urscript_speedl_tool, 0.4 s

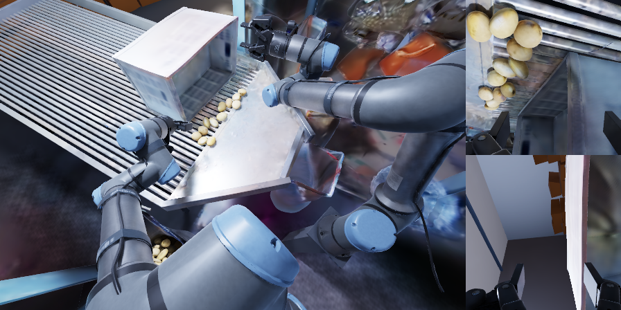R 35 393 684, -89 3 45, 0 100 -6, 60. L -224 630 483, 15 70 70, -98 1 20, 87. Camera 800, 0 89 46, 100 0 0

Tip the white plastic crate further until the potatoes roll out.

speedl(in_tool([0.048, -0.022, -0.039, 0.01, 0.16, 0.00]), a=5) # right
rq_move(79) # right
speedl(in_tool([0.002, 0.001, 0.001, 0.00, 0.00, 0.00]), a=5) # left
rq_move(2) # left
